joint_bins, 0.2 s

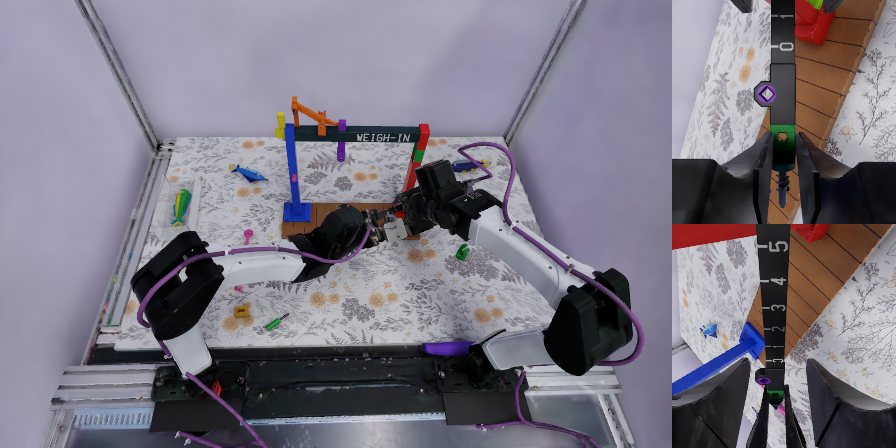R joints 26 77 61 -35 14 90, 333 -148 184, 66 5 -75, -69 -34 -64, 44. L joints -56 97 57 15 -13 40, 321 -57 154, 68 -61 -40, -68 -33 -65, 18. Camera -199 42 899, 57 -4 -82, -3 -100 2

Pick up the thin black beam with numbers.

125 131 124 137 126 126 129 128 128 128 128 128 128 0
